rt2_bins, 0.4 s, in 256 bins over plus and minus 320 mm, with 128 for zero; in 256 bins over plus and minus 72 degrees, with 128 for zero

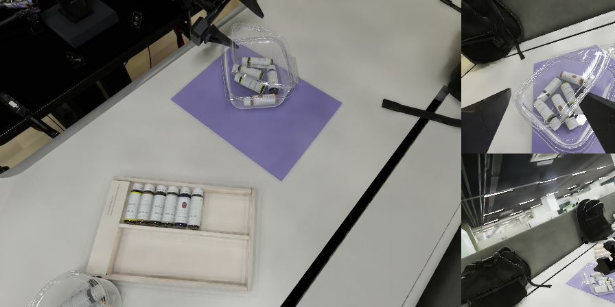R 409 195 119, 91 15 -40, 1 -94 -33, 85. Camera 730 -216 544, -30 33 -89, 74 67 0

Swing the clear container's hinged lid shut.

0 124 124 124 123 125 132 1
